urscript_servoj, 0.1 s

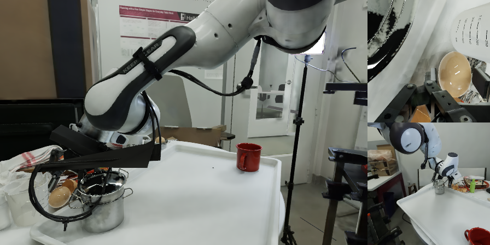R joints -7 82 21 -57 -2 159 56, 827 128 36, 37 33 -87, 79 38 48, 52. Camera 345 485 323, 38 -90 -20, -92 -39 1
servoj([-0.1207, 1.4271, 0.3715, -0.9961, -0.0294, 2.7810, 0.9779])
rq_move(104)

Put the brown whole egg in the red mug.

servoj([-0.1039, 1.4815, 0.3727, -0.9158, -0.0344, 2.7809, 0.9646])
